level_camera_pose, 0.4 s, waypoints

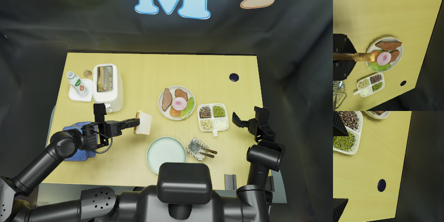R 375 1124 455, -21 58 79, 96 -1 26, 108. L -151 1021 357, 59 67 44, 80 -53 -27, 11. Camera 1256, -1 93 37, 100 1 0
R594781364479558579596499526108 L462755339559567544580447473011

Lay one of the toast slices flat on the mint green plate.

L484773319577563501560428466007
